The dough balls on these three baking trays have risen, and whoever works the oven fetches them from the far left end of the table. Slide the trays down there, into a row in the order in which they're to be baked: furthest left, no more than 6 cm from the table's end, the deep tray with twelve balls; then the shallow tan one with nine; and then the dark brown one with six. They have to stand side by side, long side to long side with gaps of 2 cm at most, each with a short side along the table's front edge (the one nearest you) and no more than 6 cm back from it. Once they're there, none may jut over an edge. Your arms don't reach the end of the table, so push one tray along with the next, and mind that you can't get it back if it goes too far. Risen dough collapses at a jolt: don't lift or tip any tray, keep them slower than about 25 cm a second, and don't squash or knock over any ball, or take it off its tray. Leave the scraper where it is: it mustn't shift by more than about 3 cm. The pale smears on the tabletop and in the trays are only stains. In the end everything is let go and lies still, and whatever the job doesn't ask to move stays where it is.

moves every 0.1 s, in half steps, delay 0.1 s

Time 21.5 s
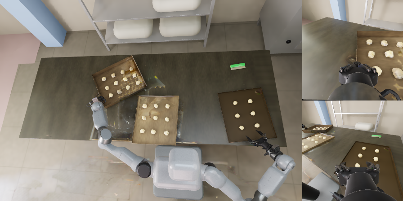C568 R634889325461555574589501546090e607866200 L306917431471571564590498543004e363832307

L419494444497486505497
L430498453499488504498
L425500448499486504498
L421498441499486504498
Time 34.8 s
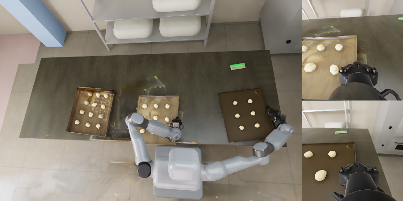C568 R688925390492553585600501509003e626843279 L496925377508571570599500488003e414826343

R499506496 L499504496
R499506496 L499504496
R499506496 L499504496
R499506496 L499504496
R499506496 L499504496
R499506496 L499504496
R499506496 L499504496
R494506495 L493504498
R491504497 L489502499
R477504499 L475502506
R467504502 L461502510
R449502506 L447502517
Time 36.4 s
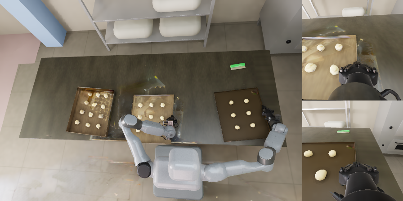C568 R679925391494554584600499508003e629838268 L483925381508572569599500489003e402823338

R417504503 L427504529503496501498
R413502503 L425506528
R410502501 L422502527501494502498
R439506500 L447500517
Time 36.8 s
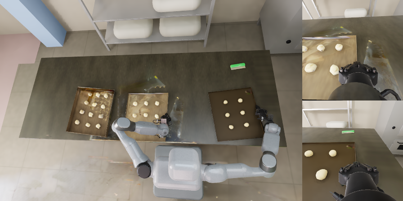C568 R666925392494554584600499508003e630839260 L470925386507571570599500489003e390822332

R441502500 L447504517
R437506499 L436502522
R417502503 L417504529501494502498
R413502503 L417506530501492502498
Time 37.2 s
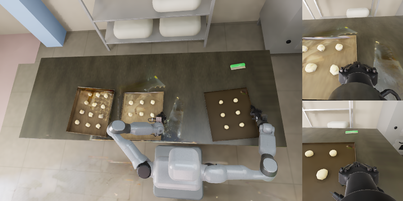C568 R656925392494553584600500507003e630840254 L459925390507571570600500491003e382820325

R414500500 L426502525
R418500501501498502498 L430496524
R416502501 L440500517
R416506501 L450504514
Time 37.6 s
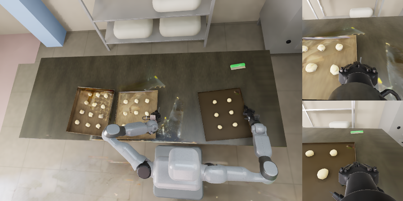C568 R642925393494553584600500507003e630842250 L447925394505572570600500492003e374820318

R416506501 L459506511
R416508501499498503498 L463506508
R416508501 L461504504e478508478
R414512500 L461502502e478508476
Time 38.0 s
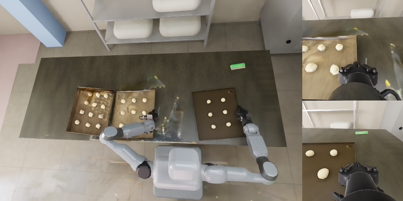C568 R628925394495552585600499506003e630842250 L441925396505571570600500492003e370820314

R413510498 L463500503
R413512498497498503498 L461500504
R413510496 L453504504501494502498
R411506497497496503498 L446502507501492502498
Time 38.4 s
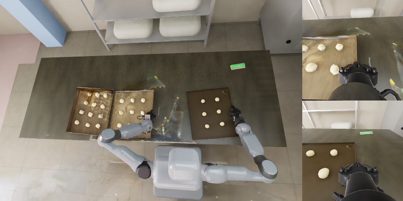C568 R615925395496552585600500505003e630841252 L437925395506571570600500491003e366821309

R413506496497496503498 L435502506499492503498
R413510498 L425502507499492503498
R413514498 L414504508501492504498
R413516498 L413502509501492504498
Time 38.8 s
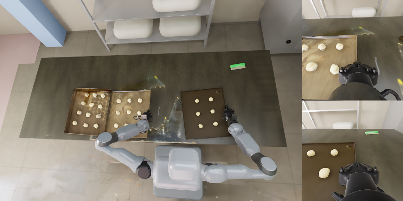C568 R601925395496552585600500505003e630839258 L429926395505572569600500493003e362822302

R413514496 L388502510503494501498e453526416
R412512494496496501498 L376504514501490504498
R412512492496496501498 L394504510501492504498
R410510493494496502498 L411500505
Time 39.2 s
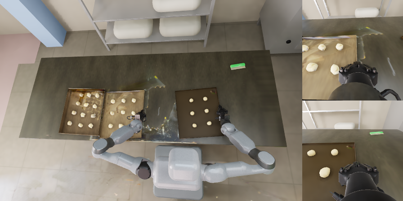C568 R589925396496552585600500505003e629837266 L414925396505572570600500493003e355826289

R394512496e486490574 L408504506
R375514496497490503497 L404506507501494502498
R394512492497494503498e481494567 L401510506501494502498
R384510493495490504498 L403510506499494503498
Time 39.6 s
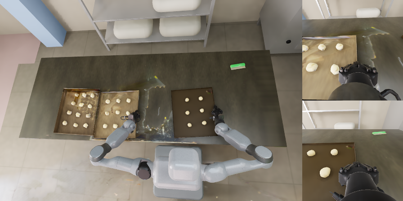C568 R577925397498552586600500502003e627836275 L400925396506571570600499492003e351832277

R403506491495494504498 L401508504499492504498
R415508496 L398506503499492504498
R413508496 L400508502499494503498
R410510495 L398508503499494503498
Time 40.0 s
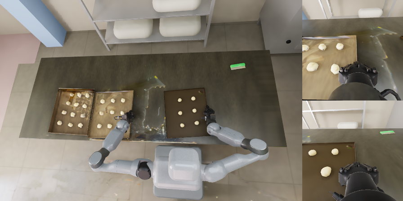C568 R561925397497553585600501503003e623835288 L386926397506571570600500492003e349838268

R410510495 L398506503499494503498
R410508495 L396506502499492504498
R412510492 L396504502499492504498
R412510492498496501498 L398502501499494503498
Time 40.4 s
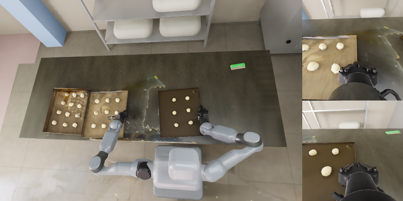C568 R548925398497552585600501503003e616835300 L372926398506571570600500492003e349844262

R412508492 L396500502499494503498
R410508493 L396500502501492504498
R412510494 L396500504501492504498
R415510496e450524554 L400502502501494504498e498488507
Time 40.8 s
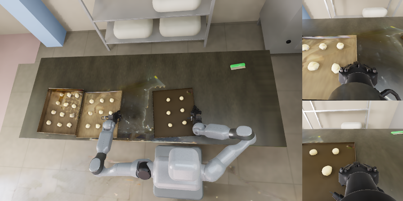C568 R534925398497552585600500503003e608837312 L358926397505572570600500493003e349846259

R415510496e449526550 L374502506e499480515
R417508495 L358502503500490506497
R417508495496498501498 L378500499498490507498
R417506495 L405504499499494504498
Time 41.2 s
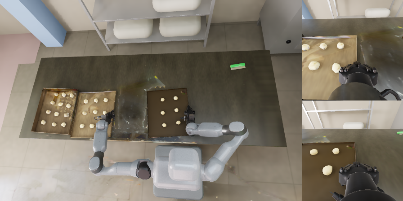C568 R520925399497552585600500503003e598840321 L341926398505571570600499494003e349843262

R415502496 L408502500
R415502496 L398506497499496504498
R419502496 L398504495499494504498
R428506498 L408502494497494505498
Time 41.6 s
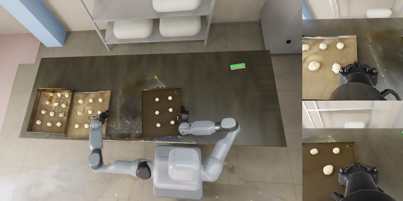C568 R507925399497553585600500503003e587842329 L328926399506571570600499493003e349839268

R449506497 L431506493497494505498
R457502497 L439506494499496504498
R463502495 L445508492
R463500495 L442512489497494505498
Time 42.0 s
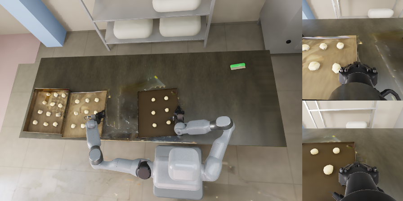C568 R498926399497553585600500504003e580844333 L319926400506571571600499493003e350836274

R472502496e473490513 L451510486497494505498
R476506497e473490513 L458508486497496505498
R479504498 L460506486
R478504497 L460504486497496503498
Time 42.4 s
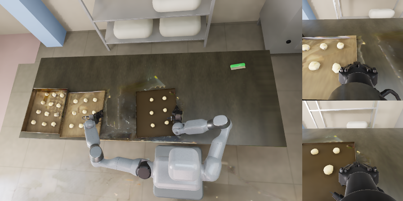C568 R494926399497553585600501504003e575843334 L315926400505570571600499493003e351835277

R480502496 L460504487497496503498
R482500495 L463504489497496505498
R482500495 L465504490497496505498
R480504498e480492509 L465502490499496504498
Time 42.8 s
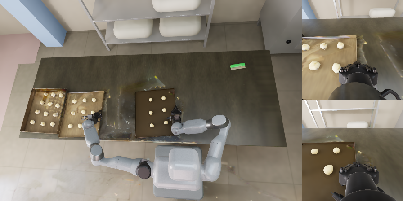C568 R492926399497553585600500504003e573842335 L312926400505571570600499493003e351835279

R482504497e480490509 L467502489499496504498
R489502497 L472502490499496503498
R492500496 L476502491
R492500496 L476502491499496504498
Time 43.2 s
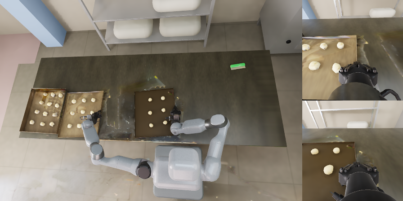C568 R491926400497553585600501504003e571841336 L311926400505571570600499493003e352835280

R492500496 L478500490499496504498
R500500500500500500498 L500500500500500500498
hold
L497498499
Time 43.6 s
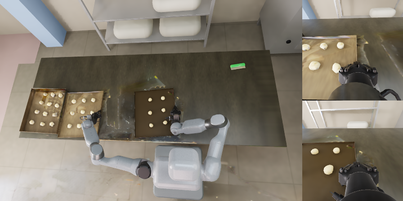C568 R491926400497553585600501504003e571841336 L310926400505571570600499493003e351835280

L499496496
hold
hold
hold
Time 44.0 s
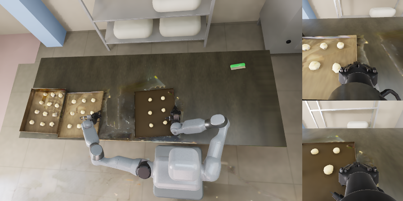C568 R491926400497553585600501504003e571841336 L310926399505571570600499493003e351835280

hold
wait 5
L502498506
L505502509
L510506512
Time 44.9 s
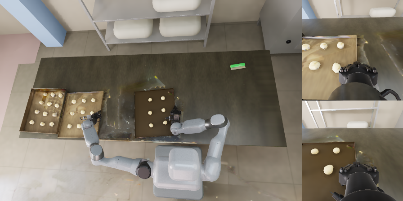C568 R491926400497553585600501504003e571841336 L310926399505571570600499494003e351835280

L513504515501504502498
L514502512
L514500512
L515500514
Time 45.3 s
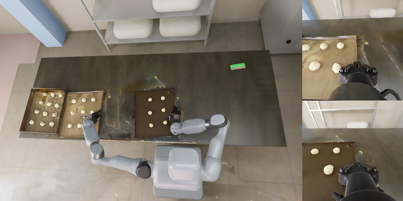C568 R491926400497553585600501504003e571841336 L311926401505571570600500494003e352834281

L517500515
L516498516
L516498516
L516498512
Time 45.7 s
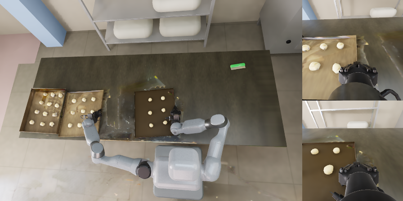C568 R491926400497553585600501504003e571841336 L311926403504571570600500494003e352834283

L515498508
L515500508
L515504508
L500500500500500500498
L500500500
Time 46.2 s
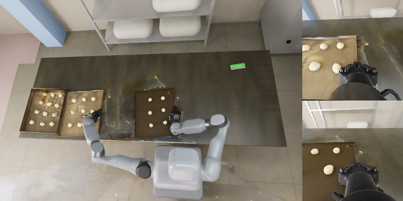C568 R491926400497553585600501504003e571841336 L311926403504571570600500494003e352834284

hold
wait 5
R500500500500500500517 L503500501500500500518
R500500500500500500517 L503500501500500500518
R500500500500500500514 L502500499500500500514
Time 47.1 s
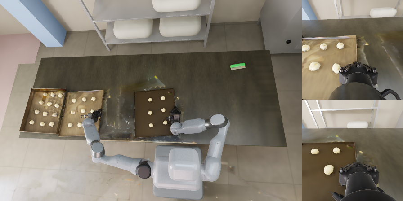C568 R491925400496553585600501504009e571841336 L311926403504571570600500494010e352834284

R503502501500500500505
R504502501 L497502497
R504502501 L497502497
R504502501
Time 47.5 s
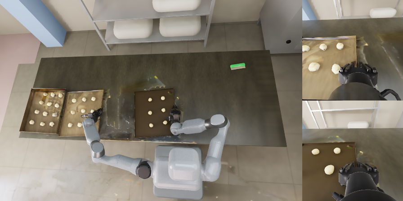C568 R490925400496553585600501504018e571841336 L312925404504571570600500494019e352834283

R504494501 L497490499
R504486499 L499476498
R503468501 L504452501
R499452504 L507436502
R509444508503502501508 L530436507
